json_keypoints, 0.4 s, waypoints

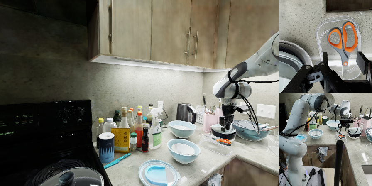R 564 -409 148, 2 -1 -100, -5 100 -1, 54. Camera 135 470 459, 88 -46 -10, -46 -89 2
{"arm": {"points": [561.5, -408.3, 268.4, 566.3, -446.6, 148.9, 562.4, -372.4, 148.0]}}

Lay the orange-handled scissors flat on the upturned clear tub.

{"arm": {"points": [558.6, -410.2, 318.1, 560.0, -447.1, 198.1, 556.6, -372.8, 198.2]}}
